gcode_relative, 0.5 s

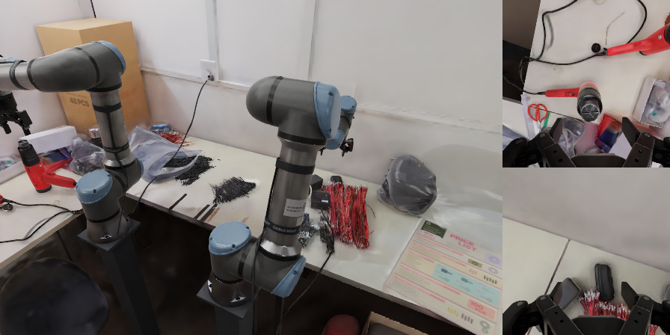R 671 -387 163, 41 13 -90, 32 -95 1, 88. L 50 749 278, 0 0 -100, -28 96 0, 88. Camera -503 -594 830, 75 38 -54, 46 -89 0

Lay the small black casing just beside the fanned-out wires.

T1 G91 G1 X10.5 Y-23.9 Z-57.6 A0.2 B-0.3 C2.1 S87.6
